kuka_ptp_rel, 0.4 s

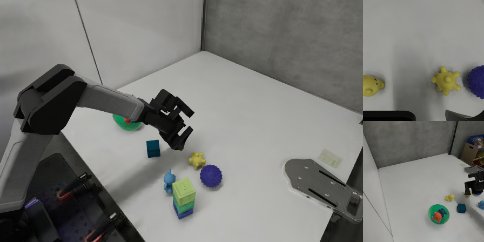R joints -2 132 87 -8 7 8, 525 -38 118, 60 -15 -79, -23 -97 1, 74. Camera 172 -414 721, 52 51 -69, 70 -71 0

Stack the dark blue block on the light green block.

PTP_REL {A1 5.85, A2 0.06, A3 -0.13, A4 -5.02, A5 6.62, A6 11.77}
GRIP(73.5)
